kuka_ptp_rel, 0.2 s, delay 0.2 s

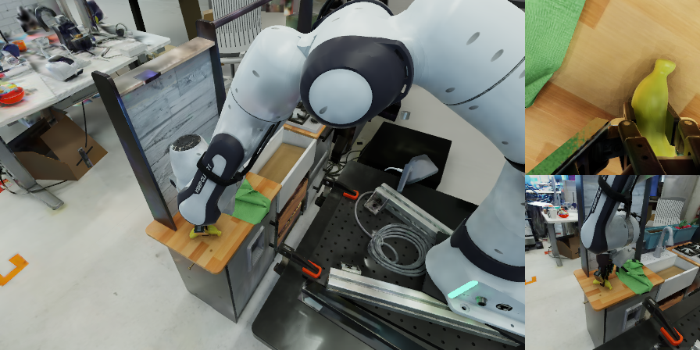R joints 15 61 -3 -95 7 156 -26, 623 134 18, 1 0 -100, -56 83 0, 25. Camera 201 458 762, 39 -59 -71, -84 -55 0

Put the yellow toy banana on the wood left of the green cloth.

PTP_REL {A1 0.06, A2 0.08, A3 -0.07, A4 0.31, A5 -0.08, A6 -0.40, A7 -0.05}
GRIP(57.8)
